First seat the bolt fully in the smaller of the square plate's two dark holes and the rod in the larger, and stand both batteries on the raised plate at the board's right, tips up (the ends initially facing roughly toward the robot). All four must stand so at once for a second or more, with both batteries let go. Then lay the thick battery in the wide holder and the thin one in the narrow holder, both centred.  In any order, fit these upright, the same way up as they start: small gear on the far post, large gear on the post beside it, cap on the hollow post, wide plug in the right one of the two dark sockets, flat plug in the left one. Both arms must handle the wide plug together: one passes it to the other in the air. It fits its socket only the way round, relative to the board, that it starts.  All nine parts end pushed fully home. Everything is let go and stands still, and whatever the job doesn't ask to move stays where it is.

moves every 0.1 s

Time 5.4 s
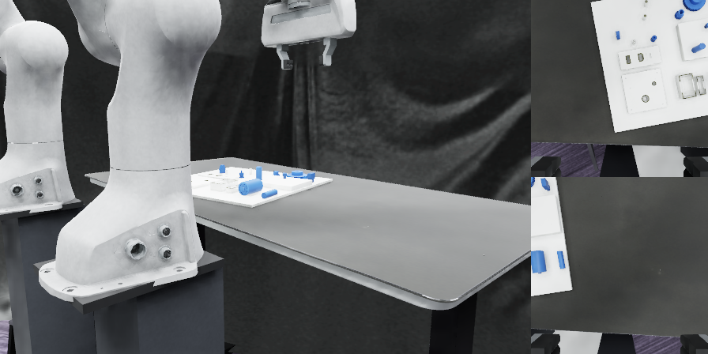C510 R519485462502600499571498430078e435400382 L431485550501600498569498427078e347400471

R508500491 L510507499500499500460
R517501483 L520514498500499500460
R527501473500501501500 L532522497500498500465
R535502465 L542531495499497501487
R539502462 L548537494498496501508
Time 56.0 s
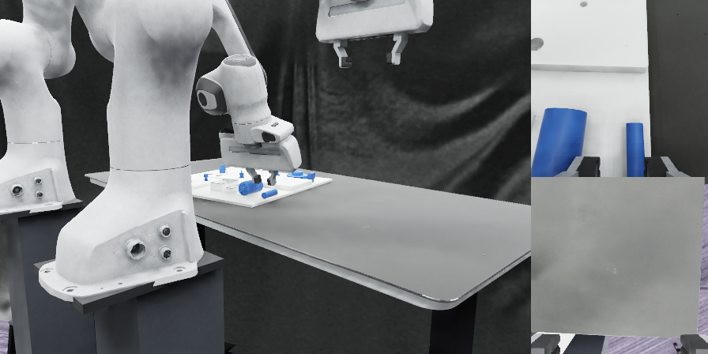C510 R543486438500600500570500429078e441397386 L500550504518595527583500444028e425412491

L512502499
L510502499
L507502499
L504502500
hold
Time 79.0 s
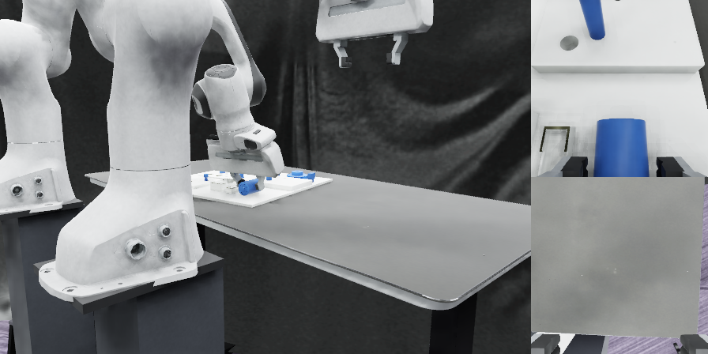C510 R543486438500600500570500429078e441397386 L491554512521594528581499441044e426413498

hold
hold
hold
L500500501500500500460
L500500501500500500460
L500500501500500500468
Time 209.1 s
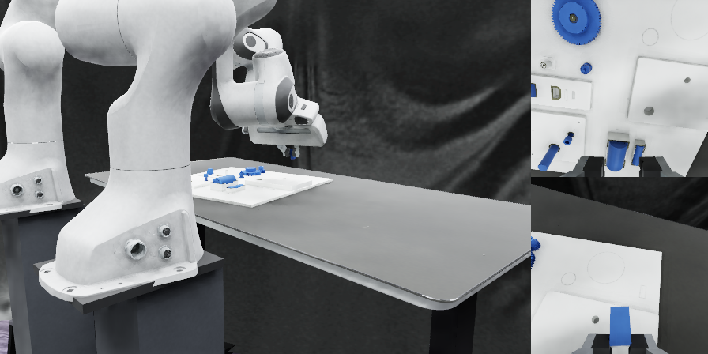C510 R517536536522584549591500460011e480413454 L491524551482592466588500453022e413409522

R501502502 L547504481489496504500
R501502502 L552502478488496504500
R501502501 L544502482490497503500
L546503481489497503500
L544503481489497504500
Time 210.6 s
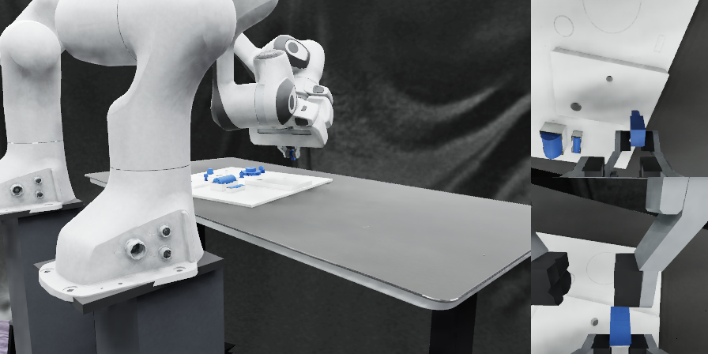C510 R518537536522584549591500459011e480414455 L517527541476584452591502458022e430428528

L510509493495498500500
L510507493495499500500
L511505493495499499500
L511503494495499499500
L511502494496499499500
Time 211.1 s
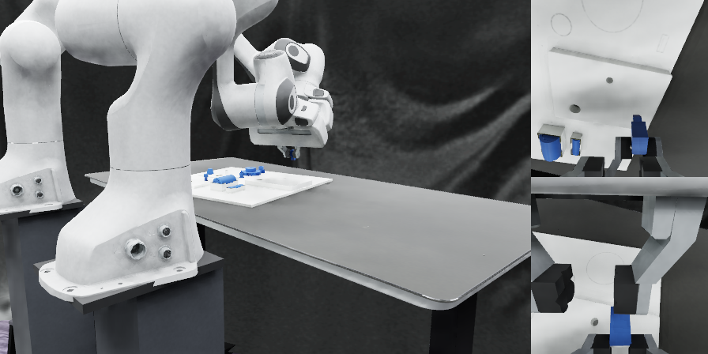C510 R518537536522584549591500459011e480414455 L517529541476584451591502458022e430429528

L511501494496499499500
L511501493496499499500
L509502494496499499500
L506502496497499500500
L502501498
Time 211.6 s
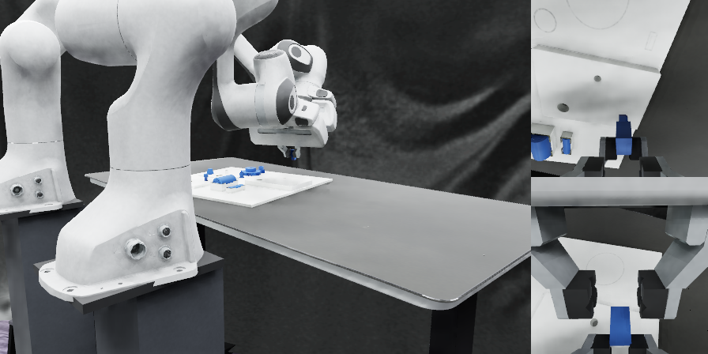C510 R518537536522584549591500459011e480414455 L519530539477583448592500460022e432431529

hold
L499498501
L499498501
L498498501
L498499501
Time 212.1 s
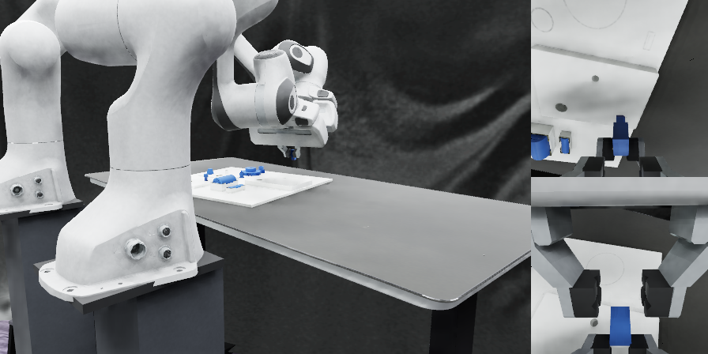C510 R518537536522584549591500459011e480414455 L520530539477582448592500460022e432432529

L498499501
L498499500
L498499501
L498499500
L499504501
L499508501499500501500
L500511501
L500513500
L502515500
L503515501
L504514501
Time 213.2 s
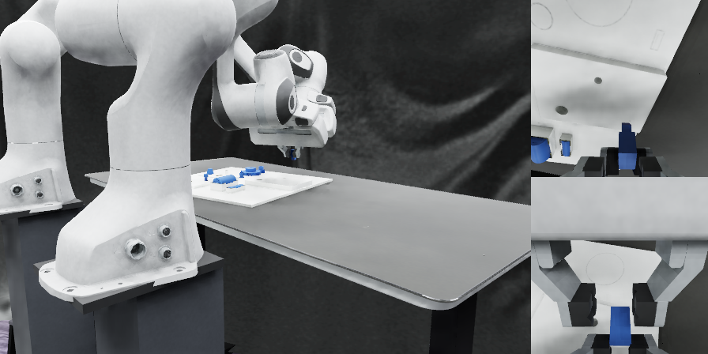C510 R518537536522584549591500459011e480414455 L519533539476581447592501460022e433433529

L505512502
L506511502
L506509502
L506507502
L506506502
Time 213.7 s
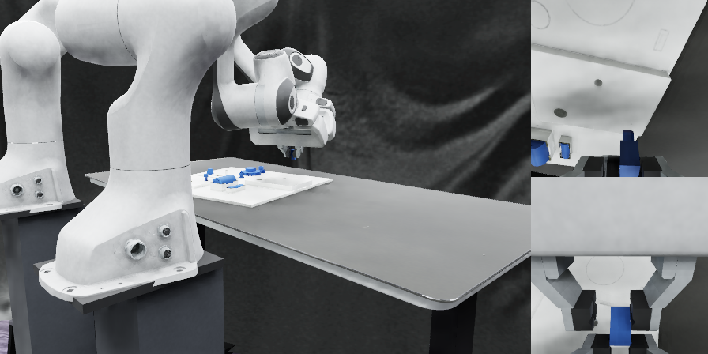C510 R518537536522584549591500459011e480414455 L518534539475581446592502460022e433434530

L506506502
L506506502
L505506502
L504504501
L503503500
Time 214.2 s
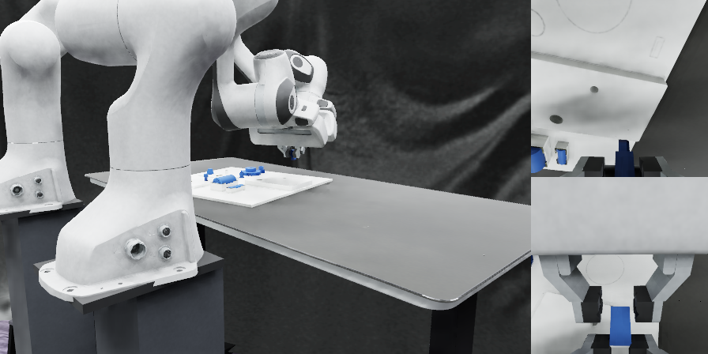C510 R518537536522584549591500459011e480414455 L520536540477581447592500460022e434435530

hold
hold
hold
hold
hold
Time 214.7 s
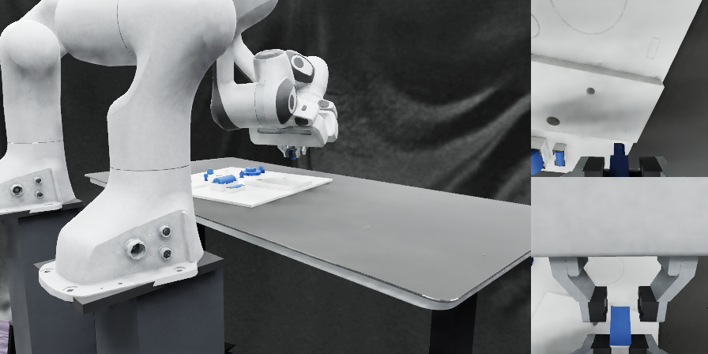C510 R518537536522584549591500459011e480414455 L520536539477582447592500460022e434435530

hold
L498499501
L498499501
L498499501
hold
hold
hold
hold
L499499500500500500478
L499499500500500500478
L499499499500500500489
L499499499500500500490
L499499499500500500490
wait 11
R499500501500500500517
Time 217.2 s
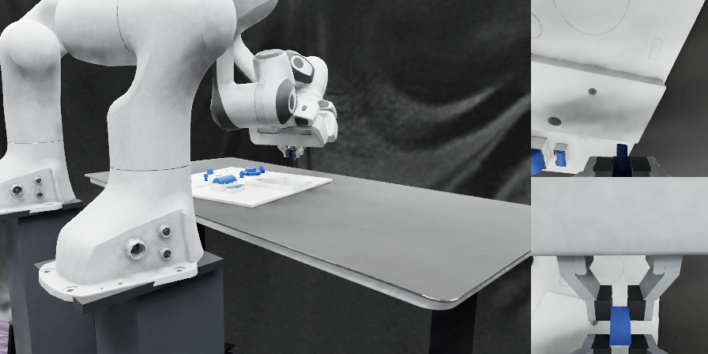C510 R518537536522584549591500459011e480414455 L520536540477581447592500460011e434435530

R500500501500500500517
R500500501500500500517
hold
R503500499
R503500499 L500502501
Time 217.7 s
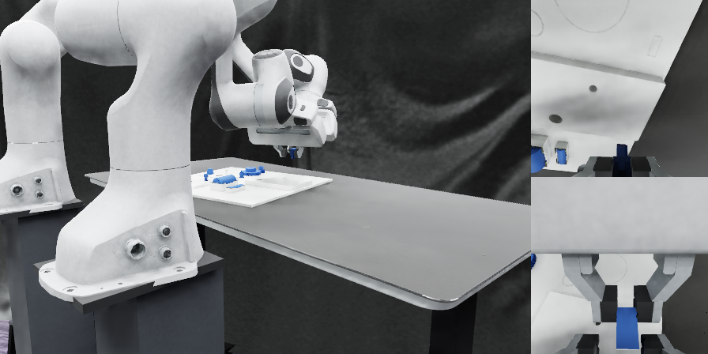C510 R517537536521584549592500460027e479413454 L520535539476582447592500460011e434435530

R503500499 L501502501
R503500499 L501502501
R500489493 L501502501
R496479487 L501502501
R494470475495502503500 L501502501
R493465464490504505500 L501502501
R493467463489504506500
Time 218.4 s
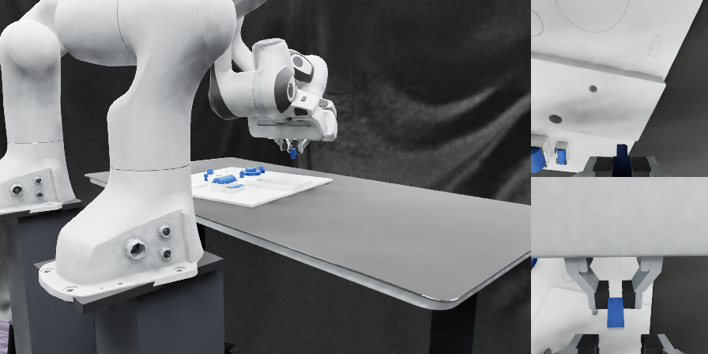C510 R517531532521587545590500457027e478408448 L520535539477582447592500460011e433435530

R494471460486506509500 L491503505499501499490
R495477458483507511500 L481504510499502499490
R497484460482507511500 L468505516498504498490
R500486463483507511500 L458504521498505498490
R499488469485506509500 L455500521498505498490
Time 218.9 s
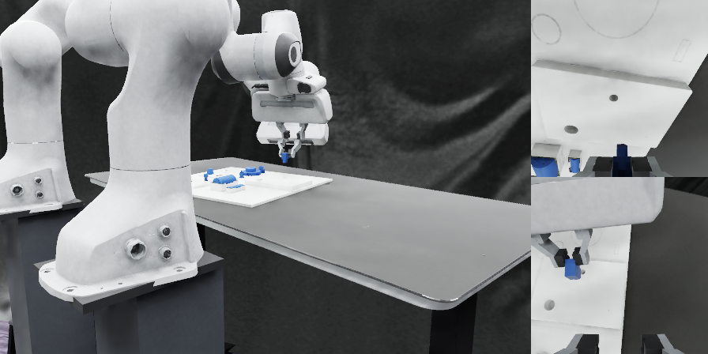C510 R517524519514596526586501449027e475400432 L514539542476581446591498458011e432434532

R497490472486504509500 L452498521498505498490
R497491474486504509500 L451497521499506498490
R498490475486504509500 L451498520499506498490
R500490481489503508500 L450499520499506497490
R501490486491502507500 L449499521500507497490
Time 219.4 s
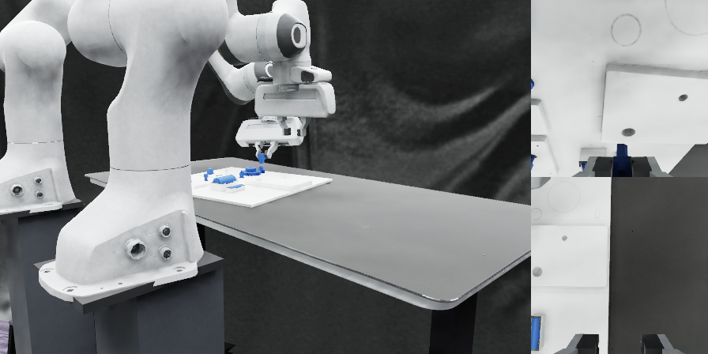C510 R517521508504600506581500442027e472397426 L497540551476579443588492453011e425428535

R501492489493501506500 L449500521500507498490
R501494494495500504500 L449499521500507498490
R501496498497499503500 L449500522500508498490
R501497501 L450500522500508498490
R501497502 L451501521500508498490
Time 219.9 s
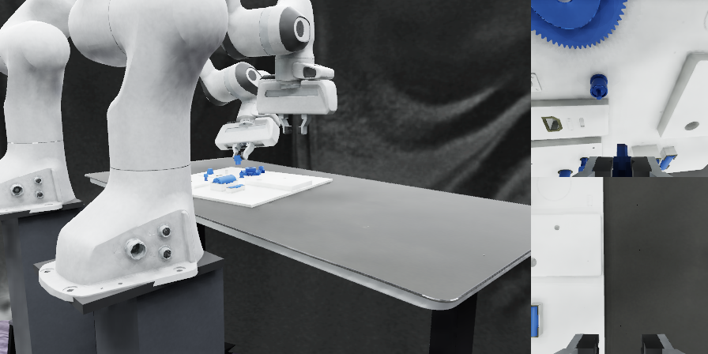C510 R517520505501600500580499440027e471396425 L480543559476577441584487448011e418423538

R501497502 L455501519500507499490
R501497502 L461500517501506499490
R501497502 L470499513501506500490
R500498502 L480503508502505500490
L487506505502504500490
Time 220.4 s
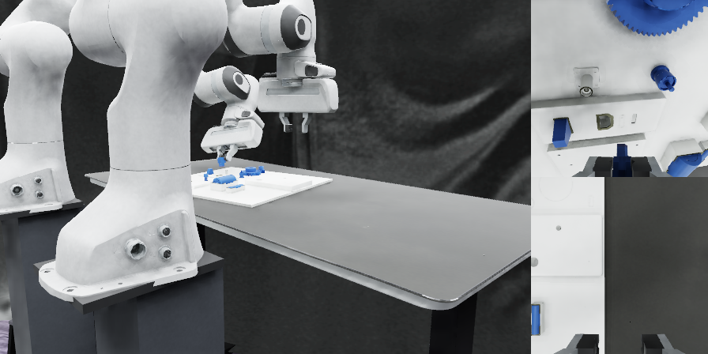C510 R517519505500600500581500441027e471396425 L470545563476577441582484446011e415422540

L491509504503504501490
L492509504502504501490
L493510505502504501490
L495510505502503501490
L496511505502503501490
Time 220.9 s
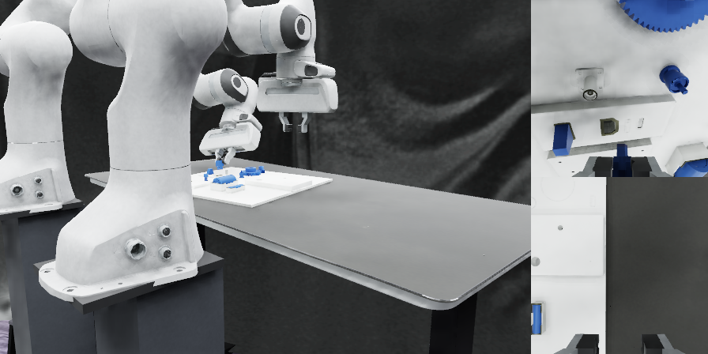C510 R517519506500600500581500441027e471396425 L468547563476577442582484445011e415422540

L496511505502503501490
L496510505501503502490
L496509506501503502490
L497508506501503502490
L497507506501503501490
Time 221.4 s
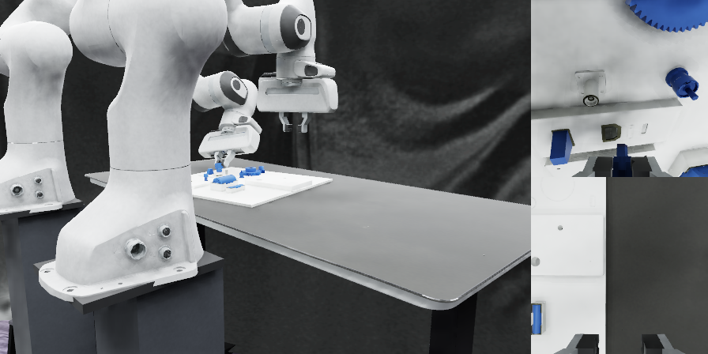C510 R517519506500600500581500441027e471396425 L468549563476577441582484445011e415423540

L498507507502503501490
L498507507502503501490
L498506506501503501490
L497506506501504502490
L497505506501504502490
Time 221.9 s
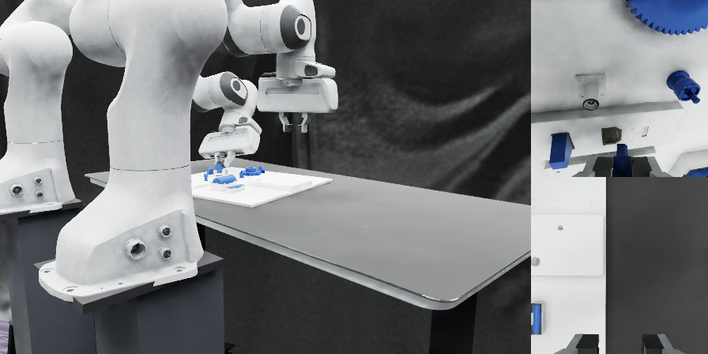C510 R517519506500600500581500441027e471396425 L468549563476578442582484445011e415423540

L497505506501503502490
L499504505
L501503505
L502502504
L503501503
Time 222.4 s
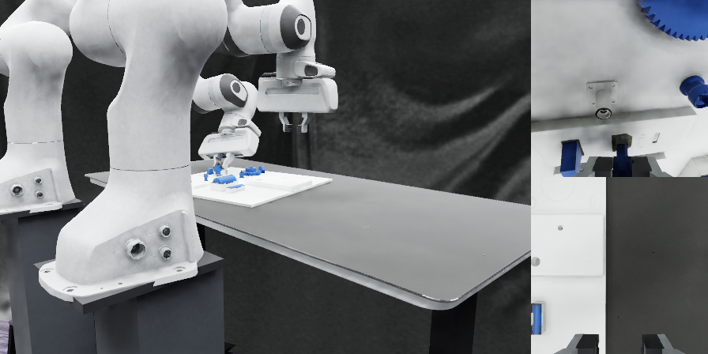C510 R517519506500600500581500441027e471396425 L467551564474578443581486443011e416424541

L502500501
hold
L500498498
L499498498
L499498499
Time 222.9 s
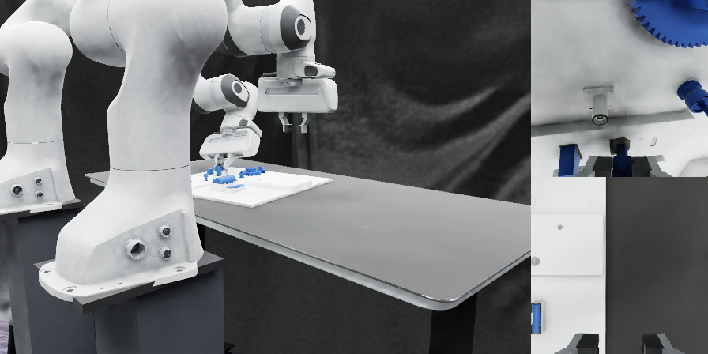C510 R517519506500600500581500441027e471396425 L468551564473578443581486443011e416425541

L499498500
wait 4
L500499499
L500500498
L500501498
L500502499
L500502499
L500503499
L500503498
L500504498
L500504498
L500504498
L500504498
L500504498
L500504499
L500503499
L500502500
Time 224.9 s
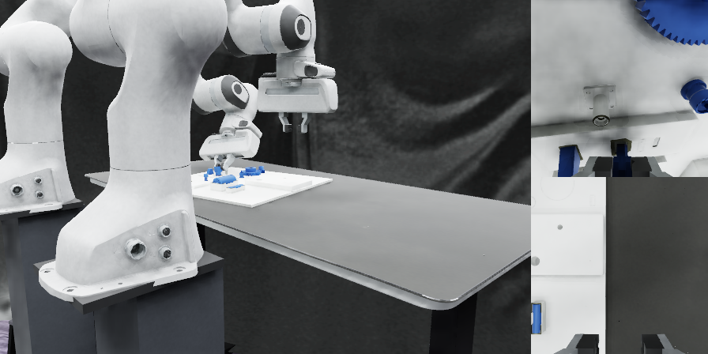C510 R517519506500600500581500441027e471396425 L467551564473577443581486443011e417425541

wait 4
L500500502
L500500503
L500500503
L500501504
L500501505
L500501505
L500501505
L500502504
L500502503
L500502502
L499502502
L499502502
L499502502
L499502502
L499502501
L499502501
hold
hold
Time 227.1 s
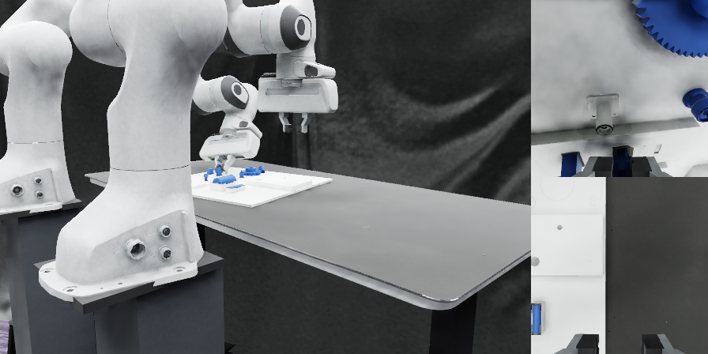C510 R517519506500600500581500441027e471396425 L468552565474578444581486443011e417425541

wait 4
L499500499
L500501498500501500490
L500501498501501501490
L500502498503501502490
L500502498504501503490
L501503498506501503490
L501503498508501504490
L501503498509500505490
L500502498509500505490
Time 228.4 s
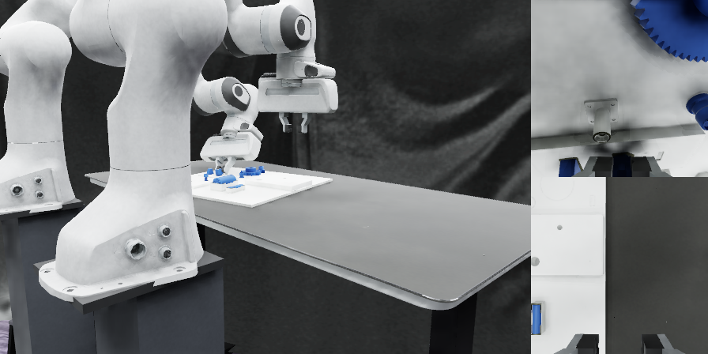C510 R517519506500600500581500441027e471396425 L468553565471579446581490442011e418426541

L500501498510500505490
L500501498510500504490
L500500498509500504490
L500500498508500502490
L500500498507500501490
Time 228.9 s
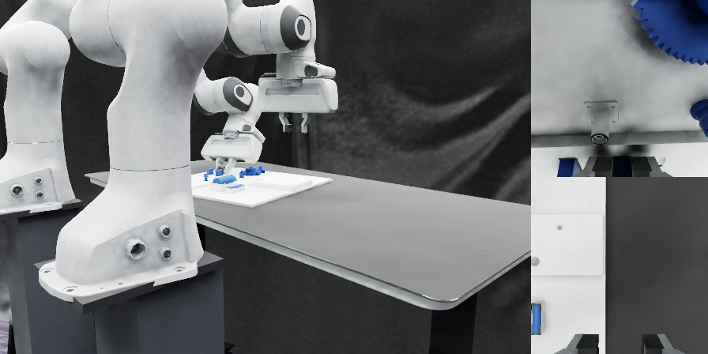C510 R517519506500600500581500441027e471396425 L468554565467580450581496441011e419425539

L500500498506500501490
L500500498506500500490
L500500498506500500490
L500500498506500500490
L500500498506500500490
L500500498506499500490
L500500498506499500490
L500500498506500500490
L500500498506500500490
L500500498506500500490
L500500498506500500490
L500500498506500500490
L500500498506500500490
L500500498506500500514
L500500498506500500513
L500500498506500500513
L500499496504500501500
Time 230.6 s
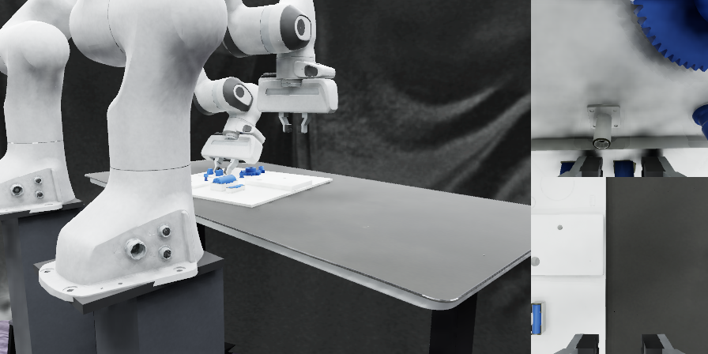C510 R517519506500600500581500441027e471396425 L468554565467581452581498441024e419425539

L499498496504500500500
L499498496503500500500
L499498496
L499498496
L499498496
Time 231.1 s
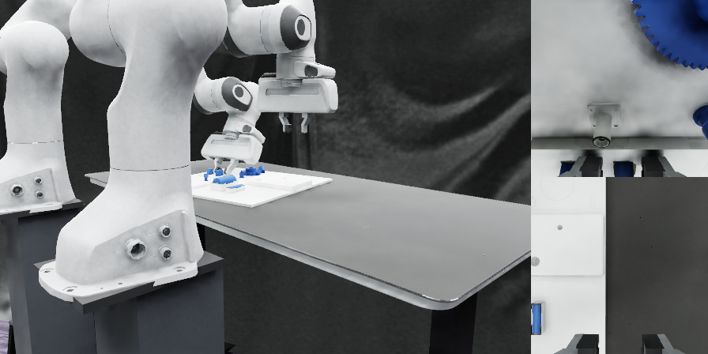C510 R517519506500600500581500441027e471396425 L468554565467583455581500441024e419424538

L499498496
L499498497
L500498497
L500498498
L500498499
L500498499
L500498499
L500498499
L500498499
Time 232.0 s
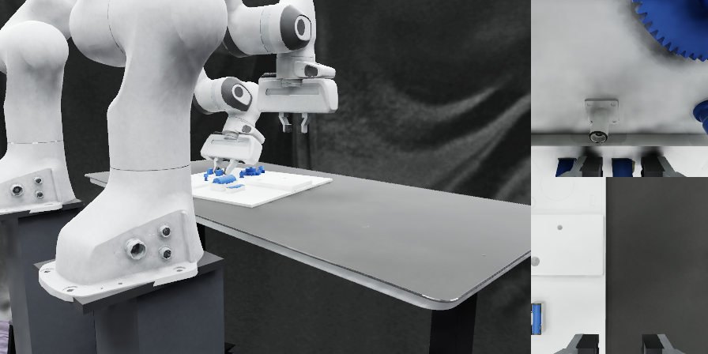C510 R517519506500600500581500441027e471396425 L468554564467583455580500441024e419424537

L501498500
L501498500
L502498501
L502498501
L502498502
L502487501
L502477501
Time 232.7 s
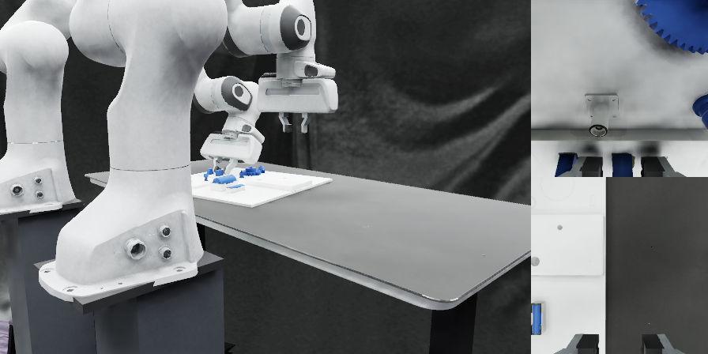C510 R517519506500600500581500441027e471396425 L467553564466583455580500441024e419423537

L508471501505499496500
L515468501511499491500
L519477500516499488500
L521487498519500486500
L520496496520500485500
